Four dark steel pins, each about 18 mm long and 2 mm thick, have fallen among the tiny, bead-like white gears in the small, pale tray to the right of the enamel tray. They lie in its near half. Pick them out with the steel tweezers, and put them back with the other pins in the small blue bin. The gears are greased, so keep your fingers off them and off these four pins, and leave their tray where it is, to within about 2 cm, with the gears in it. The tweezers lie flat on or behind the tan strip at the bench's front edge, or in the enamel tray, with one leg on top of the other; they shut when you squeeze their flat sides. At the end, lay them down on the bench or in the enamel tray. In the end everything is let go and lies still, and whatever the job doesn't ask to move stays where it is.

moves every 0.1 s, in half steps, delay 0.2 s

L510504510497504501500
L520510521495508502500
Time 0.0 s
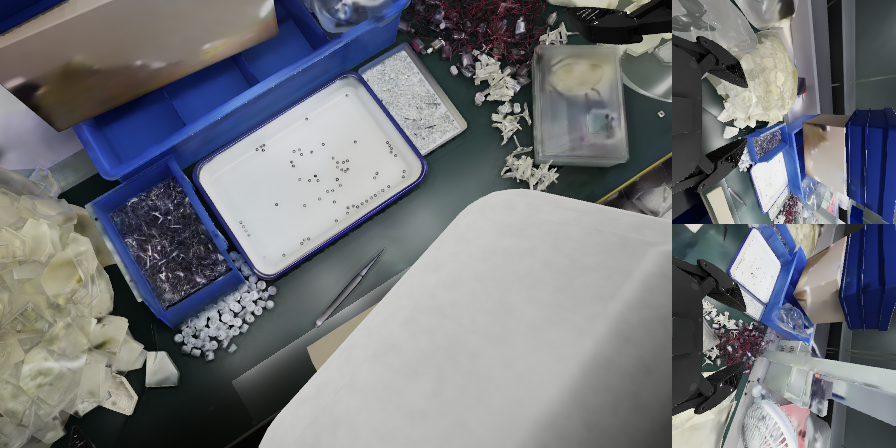C577 R571668362434559546557499582093e594661258 L423669235478560577596498529092e499628130

L546518549489520503500e420490476
L567528569485530503500e376502483
L588536584479540504500
L595536592479542504500
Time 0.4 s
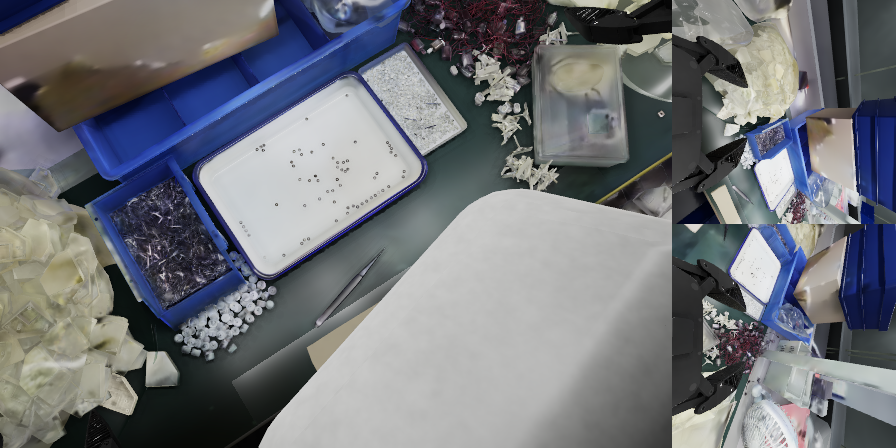C577 R571668362434559546557499582093e594661258 L430673242485566574598502518092e485630131

L603532595481542505500
L603532590481542505500
L612534583481542505495e369558656
L612538574481540505495
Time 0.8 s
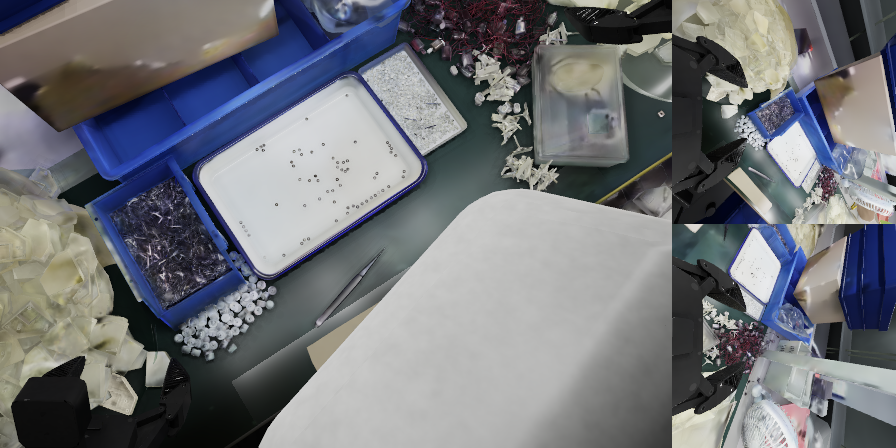C577 R571668362434559546557499582093e594661258 L447682257500576565600505494092e458639142

L611546560477540508490e365490674
L621554554474544510492e392488696
L632562542472544509487e434494699
L635566530474544510491e480502686
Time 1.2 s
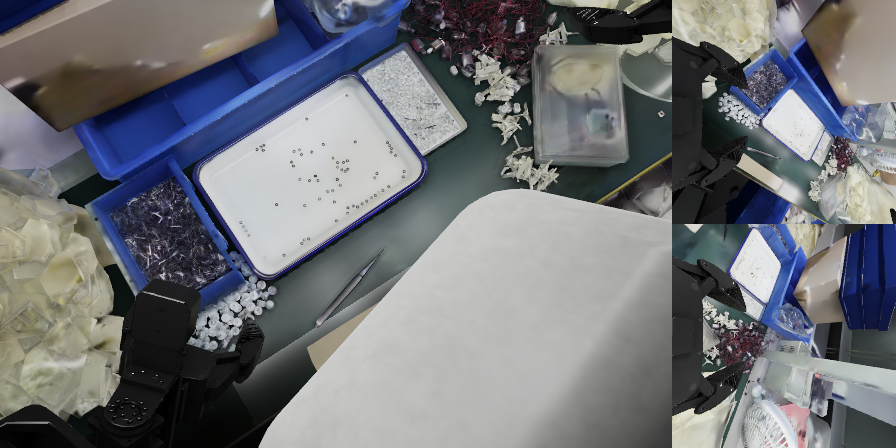C577 R571668362434559546557499582093e594661258 L471689271514584553594505467084e437646174

L630560518477538508486e517508654
L622552507481532505490
L598542502486524504488
L583532499489520503492
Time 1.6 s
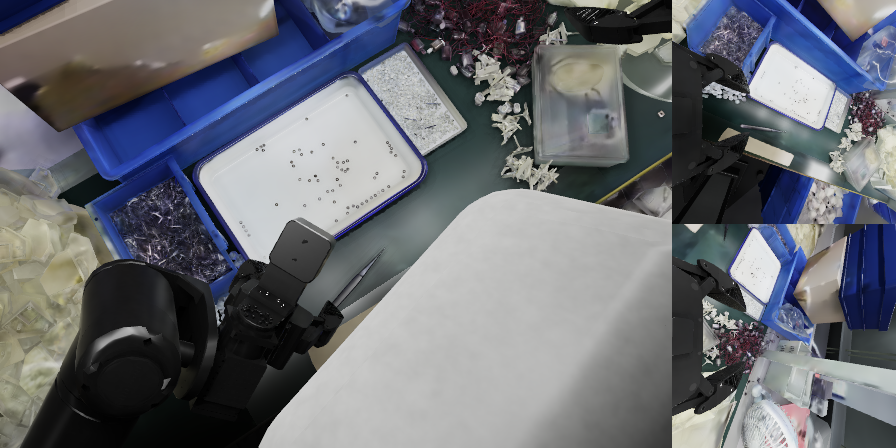C577 R571668362434559546557499582093e594661258 L496701275520592534583502444070e434646204

L553520500492512502493e505482556
L534514501495508502500e487474543
L506508501498506503500
L501504498
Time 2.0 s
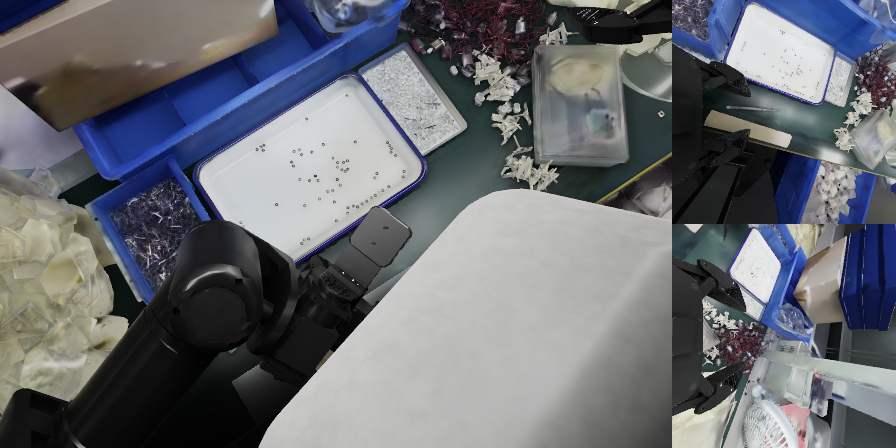C577 R571668362434559546557499582093e594661258 L509705275522594526577500436061e439647216

hold
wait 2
L502512505500500500493
L503522511500500500493
L507544520500502500476e497492510
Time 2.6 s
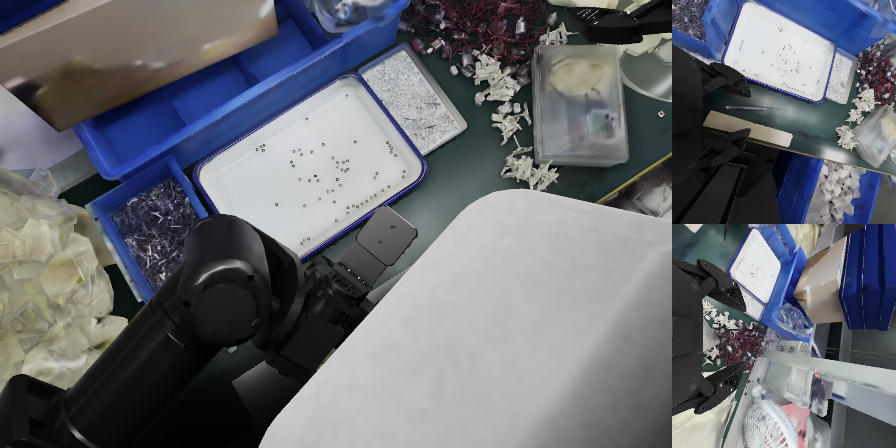C577 R571668362434559546557499582093e594661258 L509707276522594526576500435060e438645218

L508562530501504498479e493484521
L507562525500504500479
L509556517499502502488
L511538509499502502492
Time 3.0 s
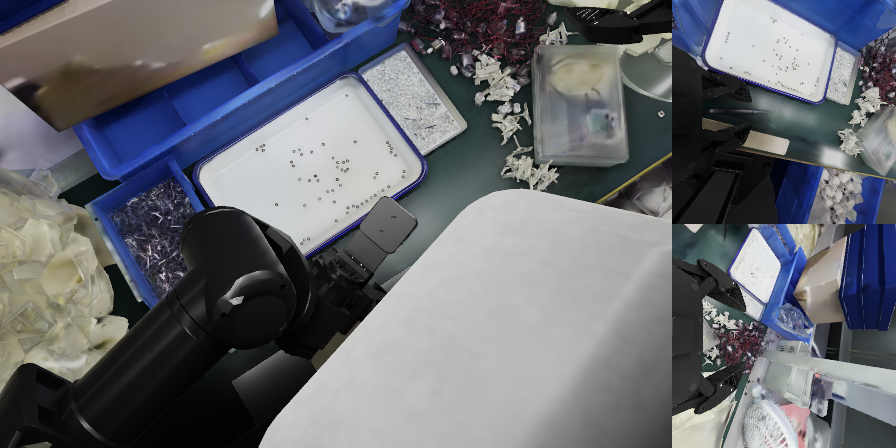C577 R571668362434559546557499582093e594661258 L510718281523594526575500434036e439644221

L506524501e495486518
L502514501e488482514
L494510499
L497506498498500499472
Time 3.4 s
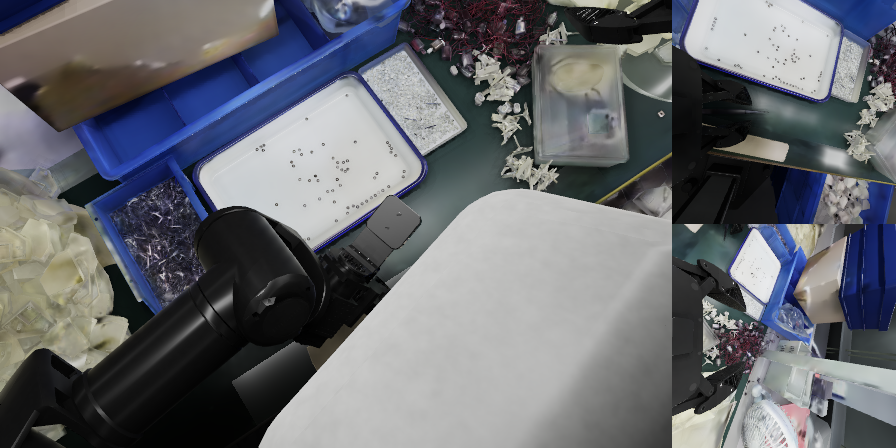C577 R571668362434559546557499582093e594661258 L512723283523594526574500433029e439643223

L498502499498498499472
L497502501500498500481
L498502499500500500494
L498500499500500500494
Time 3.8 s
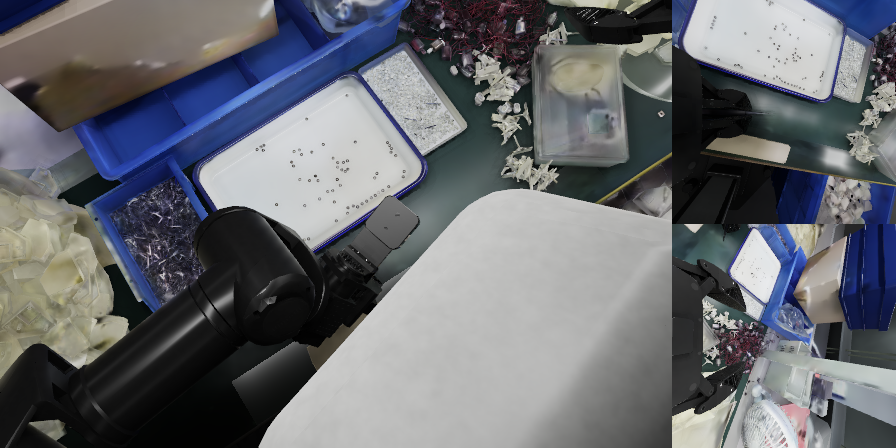C577 R571668362434559546557499582093e594661258 L512724282523594525575500433007e438642224

L498500499500500500494
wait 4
L499486502500496500494
L498470503500492500494
R491502491495502504500e526494487 L496438516498476499494
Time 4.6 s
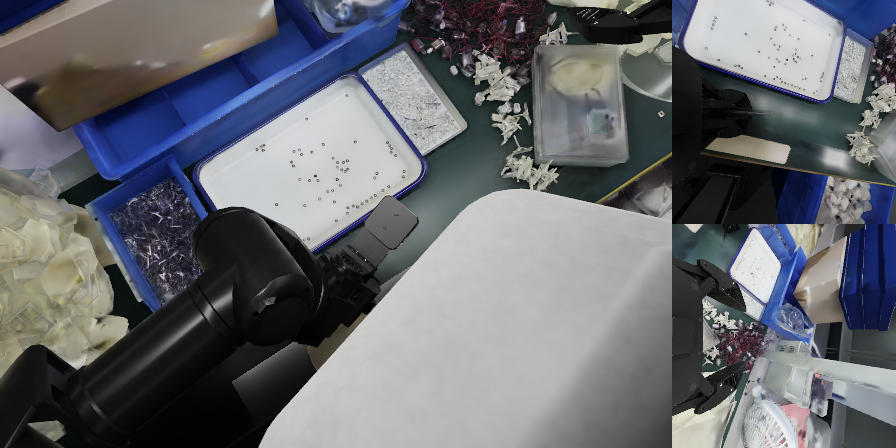C577 R571668362434559546557499582093e595660258 L511723282522594525575500434007e439642223

R484502480491504509500e530494480 L488416525497462496494
R465508453481508517500 L483422539498452495494e498496503
R447508436475512527500 L474436543497446496494e489488508
R432510421470514533500e479504447 L467448539496444500494
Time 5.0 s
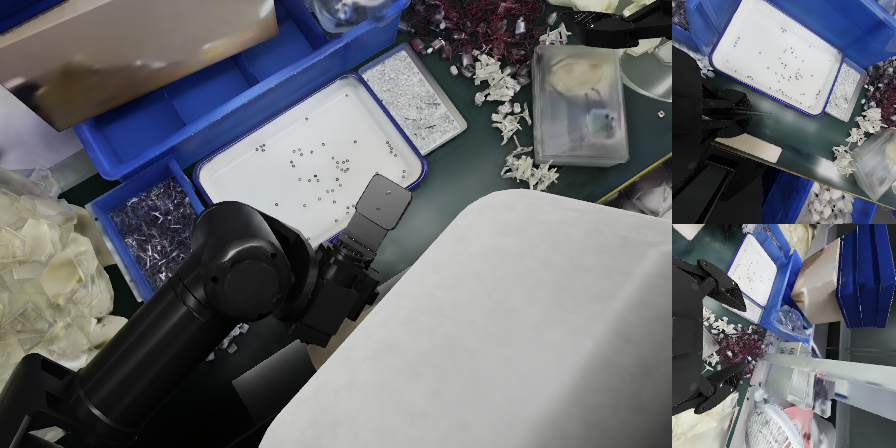C577 R569668359433558545560507580093e597660255 L509711284518595527587498450007e440644222

R427510413466516536500e480502441 L468452537494444499494
R427512406463514537500 L472452537495446497494
R426510408465516538500 L474452538497446496494e479470520
R434512405464518535500 L477454537497444496494e454436541
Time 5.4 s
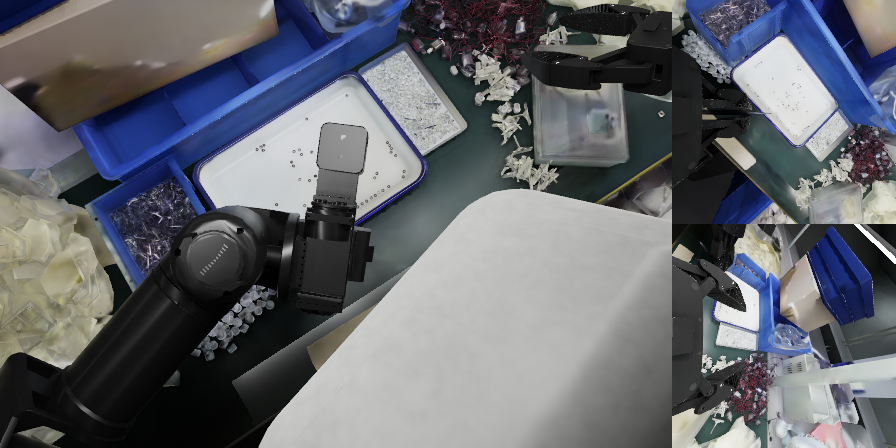C577 R552670341422548540561545565093e594660244 L501699293505596528600497494007e438641224

R425514389456522542500e588430368 L465456538496446503494
R405514362446526552500e613392339 L464460535495448502494
R395512340436532561500e611366326 L466460536496448500494
R388514324423538567500e599348324 L469460535497450501494e483414555
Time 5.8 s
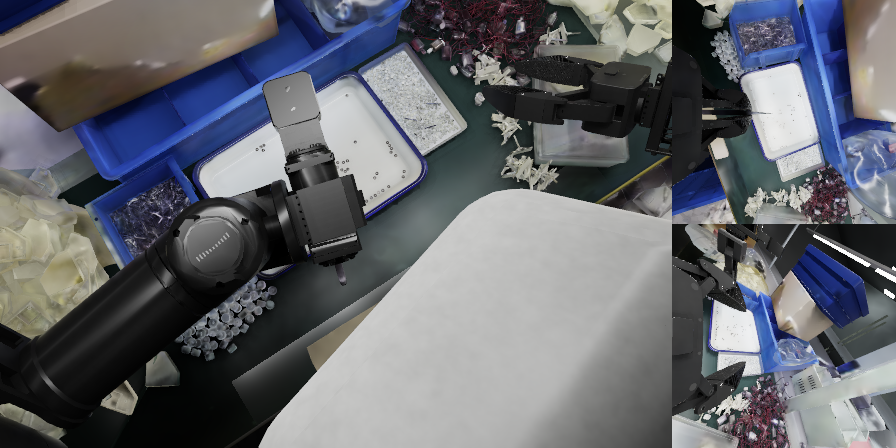C577 R541673330417540538555560558093e601653229 L495691300496597525593494537007e432630232

R391522319415540569500e577344342 L471462534496452503494e495416554
R401536337417536561488e546372381 L476468530496460503494
R409546364433524545488e513422432 L480474528499466502494
R416526430462512531460 L488484516500478500494
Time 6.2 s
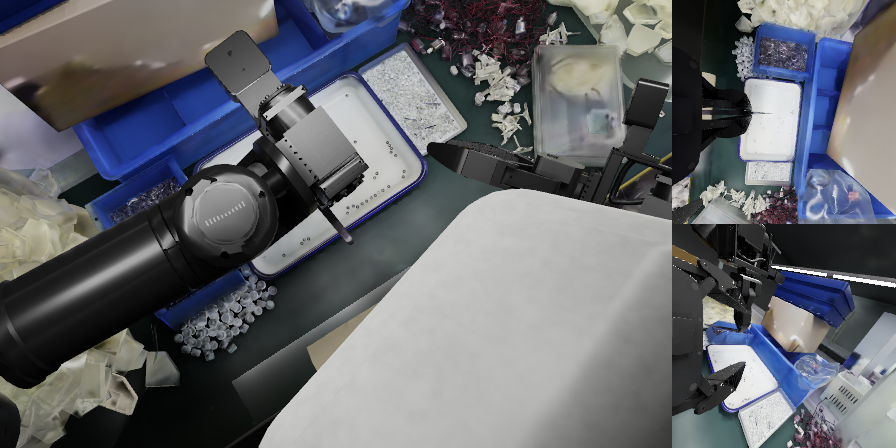C577 R521674305413521544531593518091e611638209 L489684307488598518574496567007e430616240

R424514476475508525460 L493488512500488500494e501464519
R448506507484506516460e496530523 L497494505e500460516
R464504507490502510470e511522529 L497494505
R484502505497500505482
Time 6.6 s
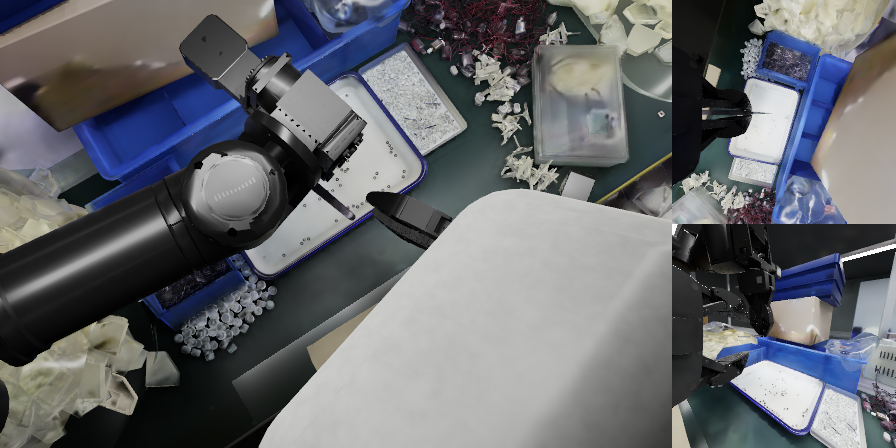C577 R507678297413515547514599495046e611633204 L487681309487598516565496576007e431610244

R492500498499500502491 L505500498e503490506
L506498501e503490506
L503496502
hold
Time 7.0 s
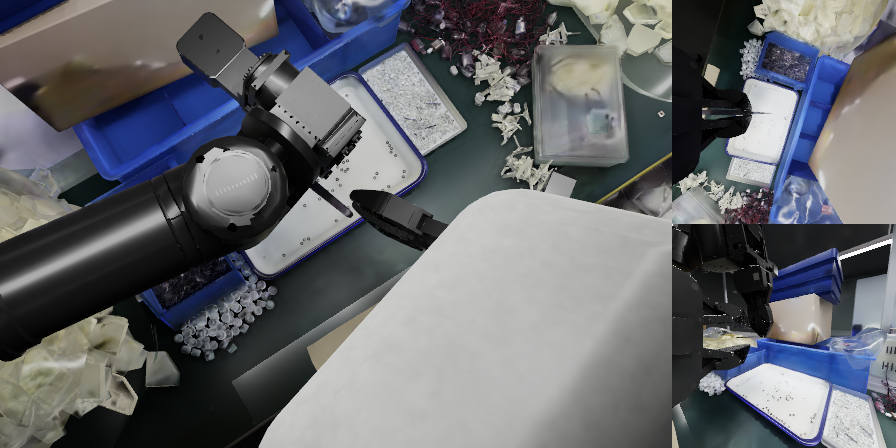C577 R505678297413514547512599493029e612635206 L487682309486598516565496576007e430608245

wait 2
R491502504
R481504510
R461506520500502500494e501530535
R446510527500502500494e497540546
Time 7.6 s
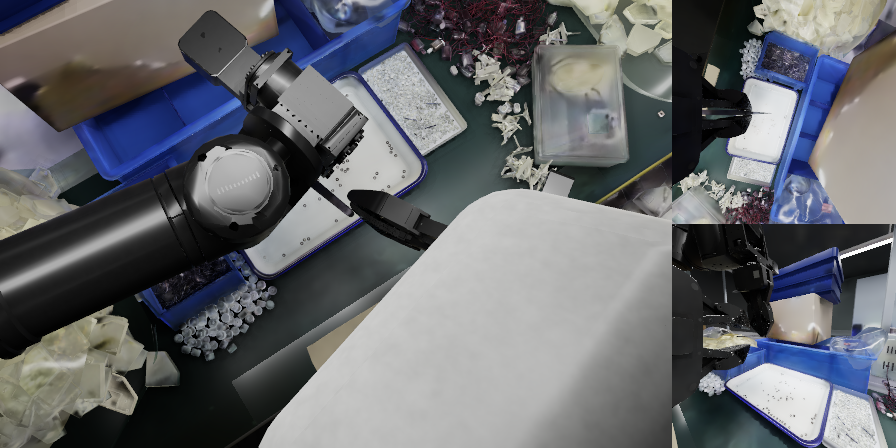C577 R503678298413514547512599493028e611637208 L487681309486598517566496575007e431607245

R439506519501498503491
R446506522501500503494
R464506519500500500493e496528539
R477502512500500500495e517518544
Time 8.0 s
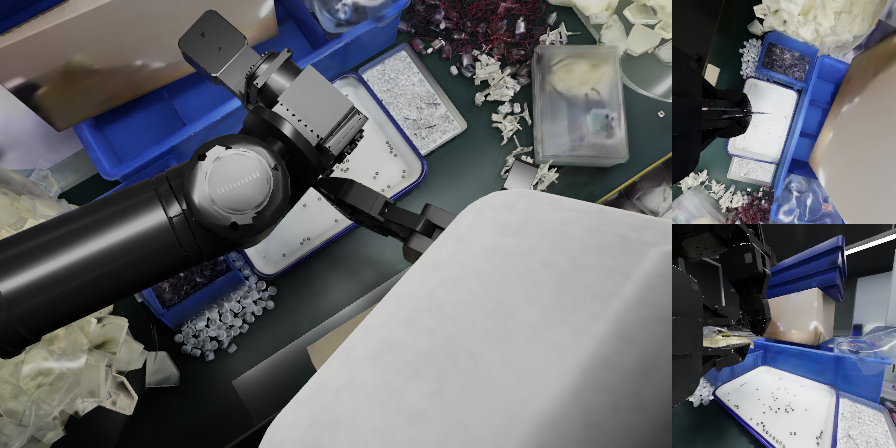C577 R493680303414514548512599493020e609643214 L487681310486598517566496575007e431607245

R486502501500498500482
R493502496500498500484
R498502499500500500491
hold
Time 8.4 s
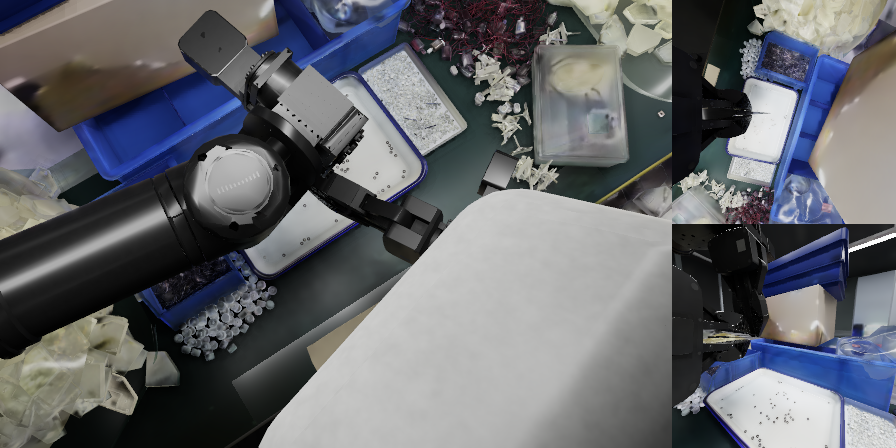C577 R490680305414514548512599494007e609646219 L487681309486598516566496575007e431607245

hold
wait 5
L501500498500500500518
L501500498500500500518
L500500500500500500514e501468510
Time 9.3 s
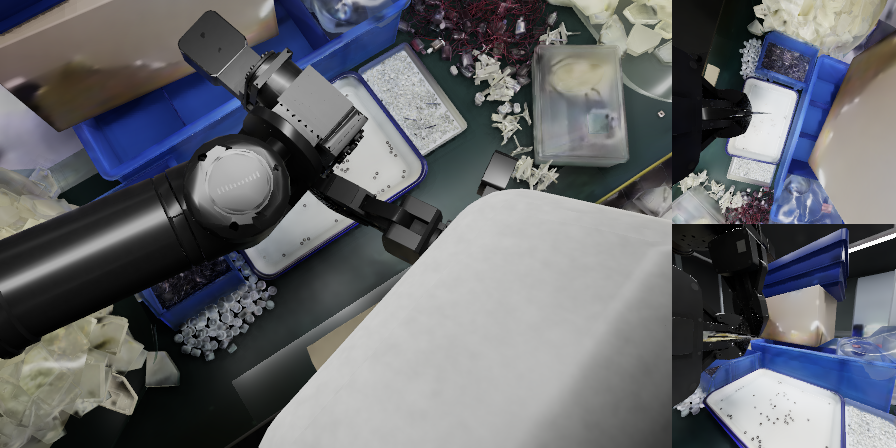C577 R490680305414514549512599494003e609646219 L487681309486598517565496575010e431606246

R499494502 L499500502500500500506e501458514
R499494502 L493492501
R500496500 L499494497
R500496500 L501496498e502472508
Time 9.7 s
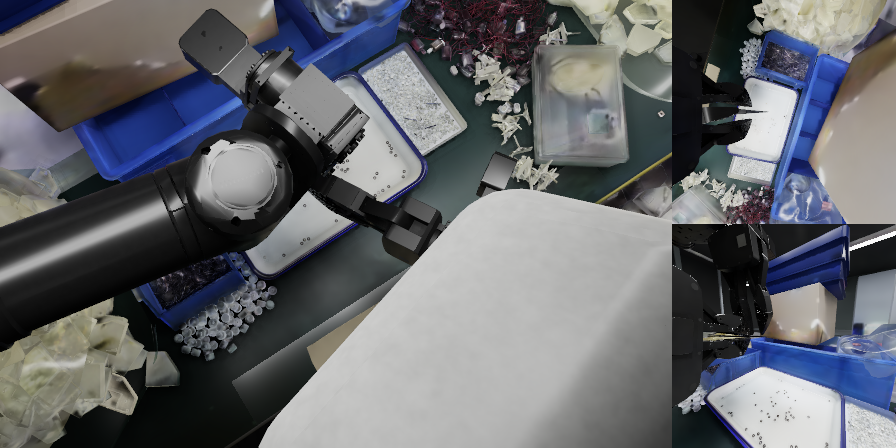C577 R490681305414514548513599493002e609646219 L487681309486598517566496575023e431602247

Le502472508
hold
hold
hold
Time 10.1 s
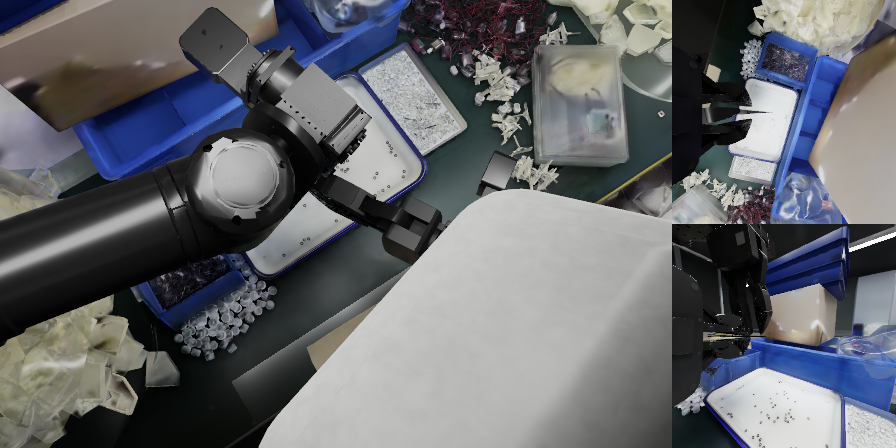C577 R490680305414514549512599494002e609646219 L487680309486598517566496575024e431600247

R500500500500500500507 L501490498
L502480497
Re527500529 L504470497
Re533500539 L504464497e500466504
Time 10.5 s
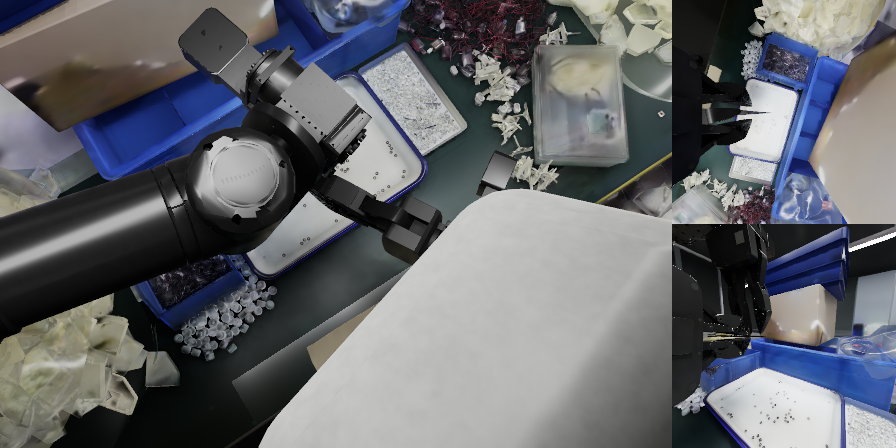C577 R490680305414514549512599494003e610646220 L488678309486598516566497575024e430598247

R496500495 L504464497500498500506e500462504
L501466498502500501506
R504502505e521500528 L502482497500500500505
R503502504e521500528 L500494500
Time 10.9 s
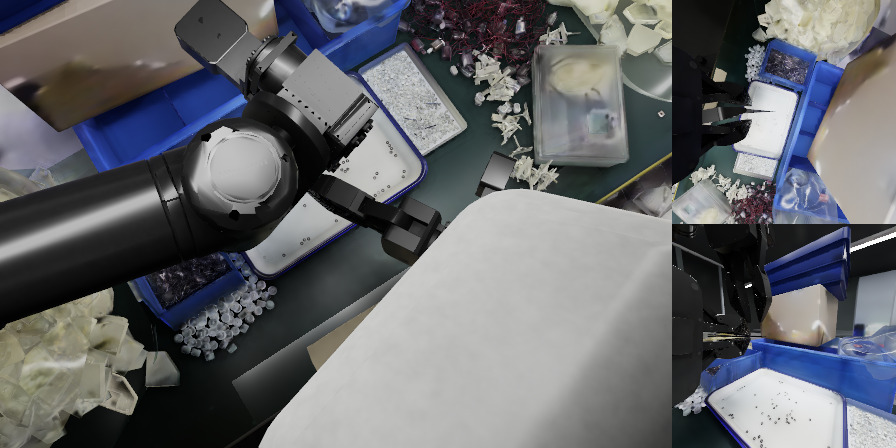C577 R489680304413514548512599494003e613646223 L489672308486598516566497575028e430594248

R497502496
hold
hold
hold
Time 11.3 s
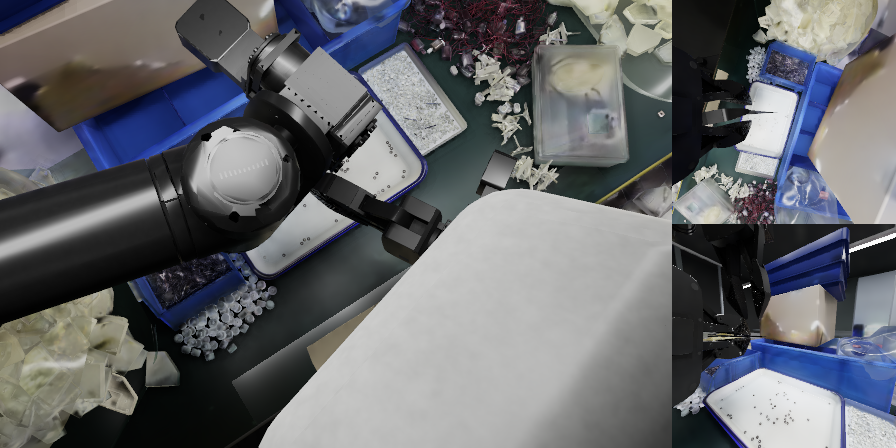C577 R490680305414514548512599494003e614647225 L489671308486598516566497575029e430593248

R501500498500500500514
R500500500500500500505
hold
Re510500515
